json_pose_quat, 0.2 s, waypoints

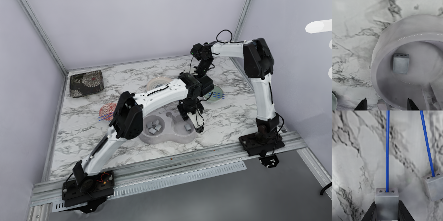R 411 -217 39, 5 21 -98, 98 -22 0, 23. L 164 -90 89, 7 -16 -98, -8 98 -16, 45. Camera -263 151 768, 58 -16 -80, -27 -96 0
{"right": {"position": [0.411, -0.217, 0.039], "rotation": [0.066, -0.775, -0.623, -0.085], "gripper": 0.023}, "left": {"position": [0.164, -0.090, 0.089], "rotation": [0.031, -0.043, 0.995, -0.081], "gripper": 0.045}}

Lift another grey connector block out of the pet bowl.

{"right": {"position": [0.414, -0.216, 0.022], "rotation": [0.060, -0.770, -0.630, -0.080], "gripper": 0.009}, "left": {"position": [0.157, -0.078, 0.076], "rotation": [0.030, -0.035, 0.998, -0.039], "gripper": 0.046}}
